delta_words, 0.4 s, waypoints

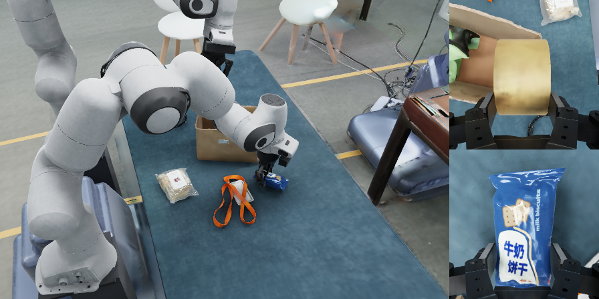R 135 990 865, 0 100 0, -47 0 -88, 51. L -57 752 1075, -19 95 -23, -96 -23 -18, 49. Camera 1020, 0 70 71, 100 0 0

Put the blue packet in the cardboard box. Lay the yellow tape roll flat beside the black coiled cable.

R left 21 up 134 away 24 cw 23 close 1 L left 82 down 13 away 28 tipnear 12 ccw 16 tipleft 17 close 40
